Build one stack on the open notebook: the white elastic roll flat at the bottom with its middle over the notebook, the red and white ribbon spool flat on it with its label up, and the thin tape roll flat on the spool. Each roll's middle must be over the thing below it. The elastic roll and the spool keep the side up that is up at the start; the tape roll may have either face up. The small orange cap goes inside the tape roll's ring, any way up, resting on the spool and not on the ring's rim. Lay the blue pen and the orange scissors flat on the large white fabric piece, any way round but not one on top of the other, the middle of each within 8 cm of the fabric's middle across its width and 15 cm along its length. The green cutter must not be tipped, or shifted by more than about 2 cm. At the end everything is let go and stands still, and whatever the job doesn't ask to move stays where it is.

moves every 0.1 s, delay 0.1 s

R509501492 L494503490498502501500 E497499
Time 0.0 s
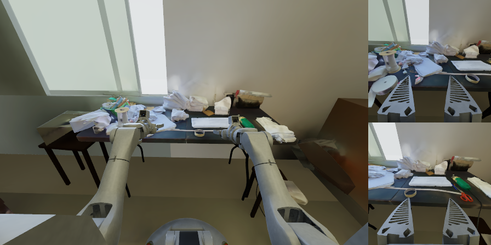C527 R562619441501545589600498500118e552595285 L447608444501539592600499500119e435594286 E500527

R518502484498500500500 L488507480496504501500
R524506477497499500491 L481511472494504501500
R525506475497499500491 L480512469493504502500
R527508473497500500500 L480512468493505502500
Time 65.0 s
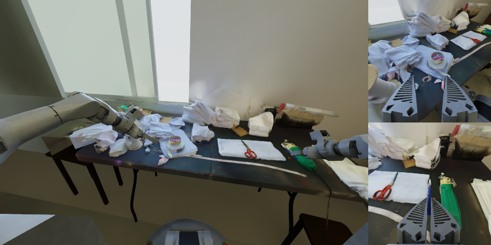C528 R655633402500571570600500500007e608577276 L448616415544574551576500435097e386534294 E500527

hold
R492501506
R484501513
R477501522
R474499526
R478498524
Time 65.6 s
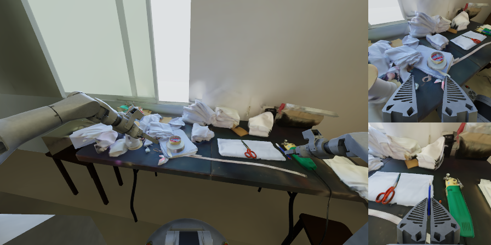C528 R648635407499571570600501500007e605578279 L448616415544574551576500435097e386534294 E500527

R478498524
R477499525
R477500524
R487499515
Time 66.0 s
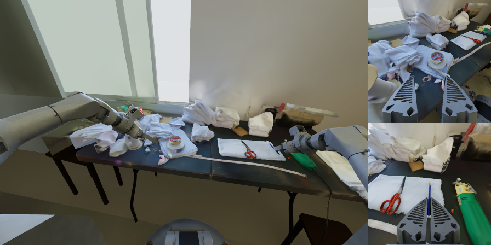C528 R638635416499571570600501500007e600578285 L448616415544574551576500435098e386534294 E500527

R491503511
R492507511
R491507512
R495503510
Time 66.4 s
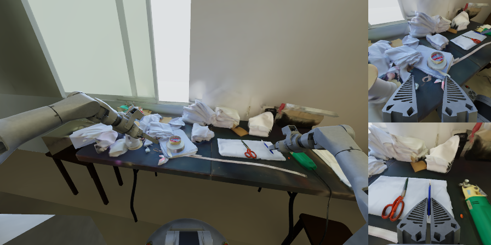C528 R632638420499571570600502500007e596579288 L448616415544574551576500435098e386534294 E500527

R499504506
R502506504
R503506502
R503505502
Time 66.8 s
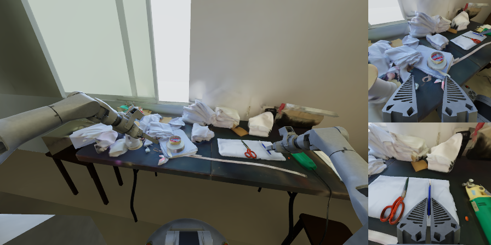C528 R631640422499571570600502500007e595579289 L448616415544574551576500435098e386534294 E500527

R503506502
R503507501
R503507501
R503504501500500498515
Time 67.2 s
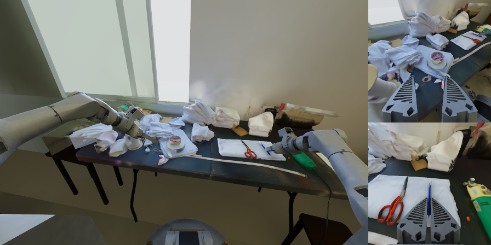C528 R631642422499571570600502500007e594580289 L448616415544574551576500435098e386534294 E500527

R502502501500500499515
R503501501500500499510
R502500501
R501498502
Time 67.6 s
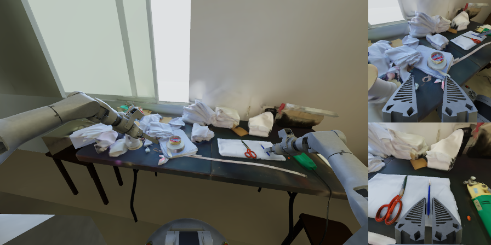C528 R631644422499571570600502500020e594580289 L448616415544574551576500435098e386534294 E500527

R502498502
R502498502
hold
hold
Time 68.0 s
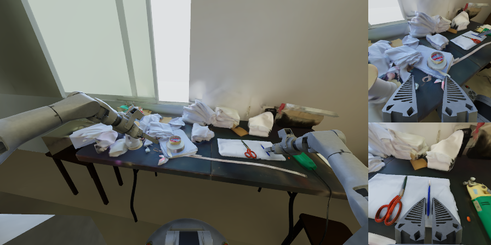C528 R631643422499571570600501500020e594579290 L448616415544574551576500435098e386534294 E500527

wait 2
R500489497
R500477494
R510478485
R517484477
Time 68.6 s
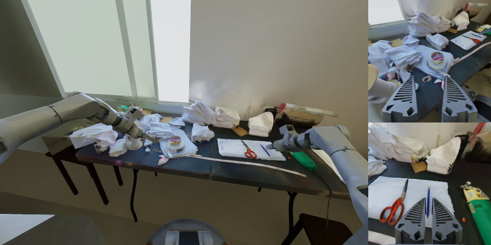C528 R633636422500570571600500500020e596579288 L448616415544574551576500435098e386534294 E500527

R516491478
R518499477499503500506
R522503474499506501506
R523506472499507501500
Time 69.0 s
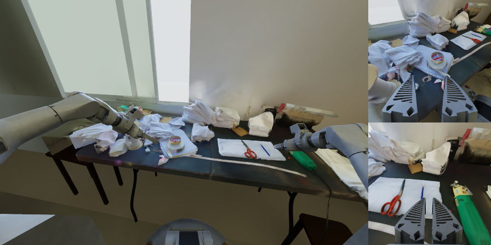C528 R641631414502570571600500497023e600579283 L448616415544574551576500435098e386534294 E500527

R512506482499504501500
R509509485499508501500
R512508485499514501500
R505510487499511501500
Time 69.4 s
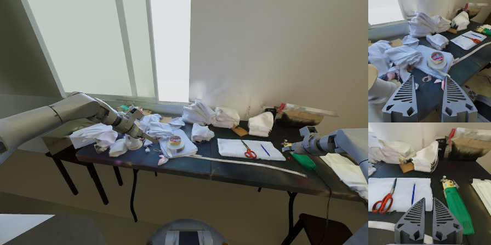C528 R649631407511570571599499485025e599582280 L448616415544574551576500435098e386534294 E500527

R502510489499508502500
R507508488499509501500
R507507489499509501500
R504506491499507501500
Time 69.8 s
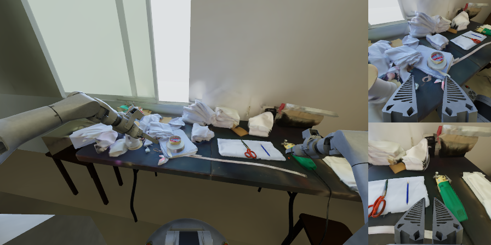C528 R652633403520570568596500472025e594586280 L448616415544574551576500435098e386534294 E500527

R503504493499505500500e497503499
R503502495500505500500e498502498
R504503494500505501500
R503505493499505501500
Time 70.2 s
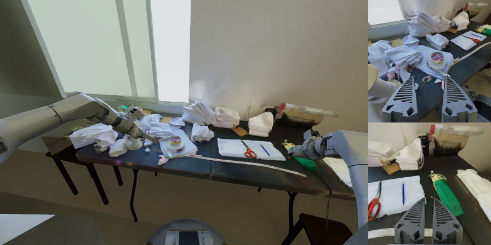C528 R655634401526570566593499464025e591587280 L448616415544574551576500435098e386534294 E500527

R502505493499505501500
R500502497
R500501498
hold
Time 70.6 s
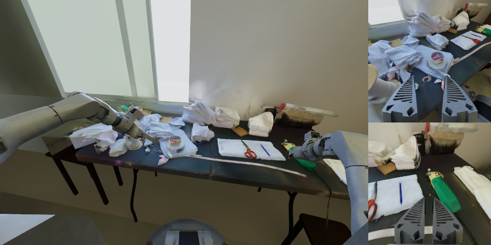C528 R656635400529571564591500460025e589588281 L448616415544574551576500435098e386534294 E500527

R501500498
R501500498
R501500498
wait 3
R503503507
R507506514
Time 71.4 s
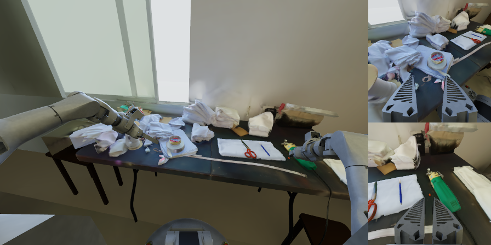C528 R656636400529571564591500459025e589587282 L448616415544574551576500435098e386534294 E500527

R509506519
R509505519
R509509519
R508513519
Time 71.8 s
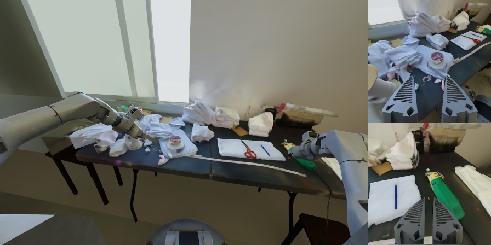C528 R659640406529572564591500459025e590584286 L448616415544574551576500435098e386534294 E500527

R506514515
R504514511
R502509506
R500504504
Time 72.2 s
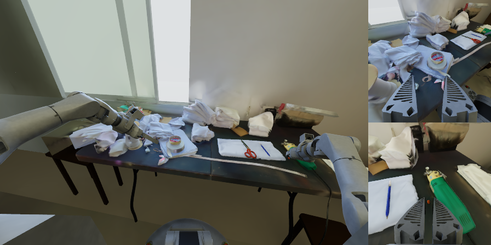C528 R662646410529572564591500459025e590582290 L448616415544574551576500435098e386534294 E500527

R499502504
R499502504
R499501503501499500495
R499500502501499500495
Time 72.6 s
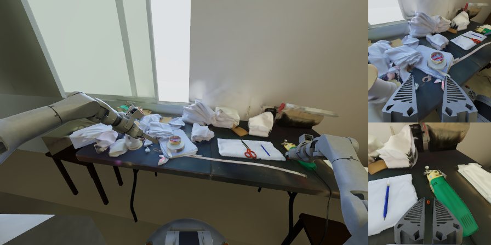C528 R662647411529571564591500459024e590581291 L448616415544574551576500435098e386534294 E500527

R499500501500499500495
R499502500500499500495
R499502500500499500495
R499501500500500500495
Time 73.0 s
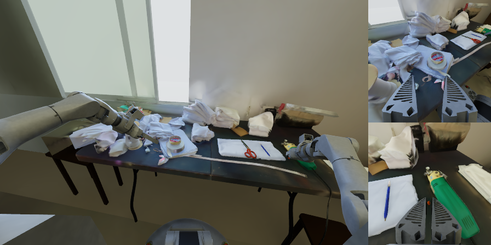C528 R662646411528571565591500459016e590581291 L448616415544574551576500435098e386534294 E500527

R499502499500500500495
R500502499500500500495
R500500500500500500495
R500499500500500500495
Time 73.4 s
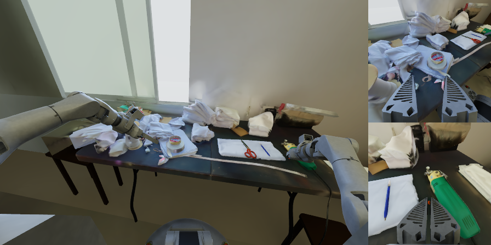C528 R662647411528571565591500460007e590581290 L448616415544574551576500435098e386534294 E500527

R500500500500500500495
R500500500500500500495
R500500500500500500495
R499492497500500500509
R497484494
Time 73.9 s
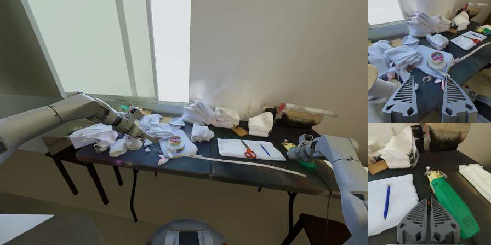C528 R662646411528571565591500460006e590581290 L448616415544574551576500435098e386534294 E500527

R497479491
R496478490
R496479490
R496481491
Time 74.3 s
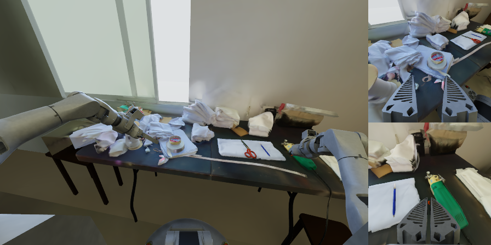C528 R660637408529571565591500460006e591582288 L448616415544574551576500435098e386534294 E500527

R498490495
R499498498e505499497
Re505499497
R501501498
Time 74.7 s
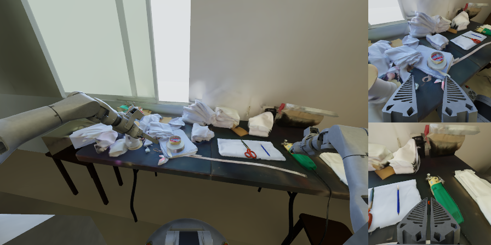C528 R660634407528571565591500460006e592583287 L448616415544574551576500435098e386534294 E500527

hold
hold
hold
R492489501500499500500
R485478503500498500500
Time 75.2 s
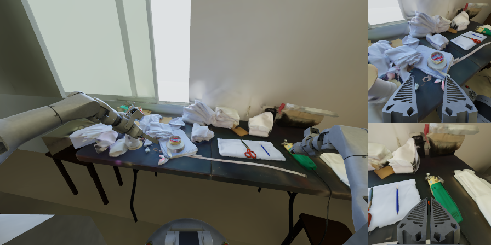C528 R659633407529571564591500460006e592582287 L448616415544574551576500435098e386534294 E500527

R471469505500495500500
R460461509500494500500
R458473509500494500500
R465485507501494500500
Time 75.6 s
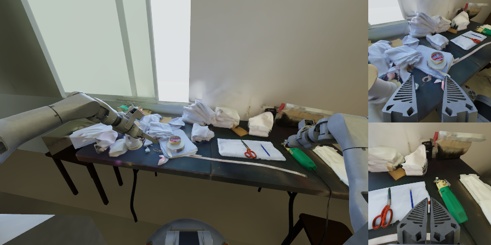C528 R646622409524571566594500466006e592582288 L448616415544574551576500435098e386534294 E500527

R468493504500494500500
R477498501499496500500
R479499501499497499500
R470500502500495499500
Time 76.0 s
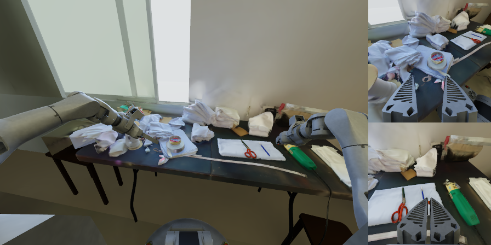C528 R634619411519571568596501473006e593582287 L448616415544574551576500435098e386534294 E500527

R464500503500494500500
R474502502499496500500
R475501502499496500500
R468499504500495500500e501501498
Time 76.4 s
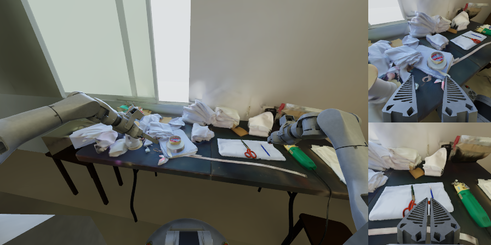C528 R622620412514571569598501479006e592583286 L448616415544574551576500435098e386534294 E500527

R465497505500494499500
R478497504501496499500
R475497505501496500500
R467498505500495500500e502499501
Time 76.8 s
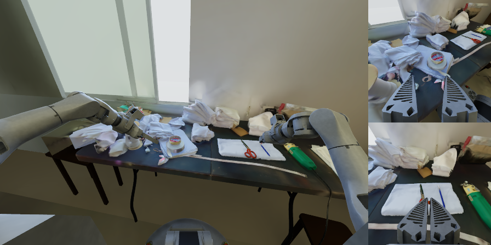C528 R610620414510571570599500486006e592584285 L448616415544574551576500435098e386534294 E500527

R462498506500494500500e504497501
R481493506501497500500
R478493507501496500500
R468494507501495500500
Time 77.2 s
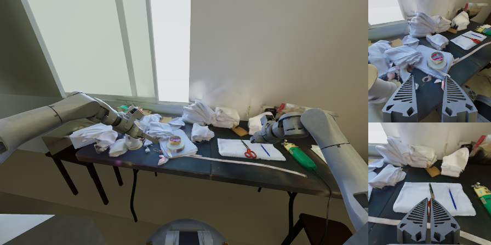C528 R598620415505572570600500492006e592584286 L448616415544574551576500435098e386534294 E500527

R462495507501494500500e502496504
R473496505501496500500e509494501
R482492507501497499500
R473493508501495499500
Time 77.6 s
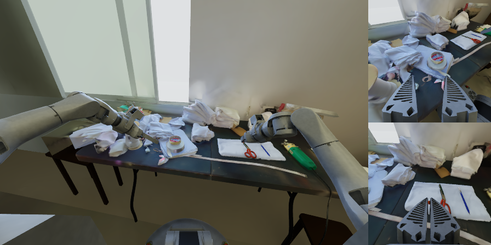C528 R585620417500571570600500500006e592583287 L448616415544574551576500435098e386534294 E500527

R464495508501494500500
R475495506501496501500e506493505
R475494506501496500500e509491505
R476492508501496499500
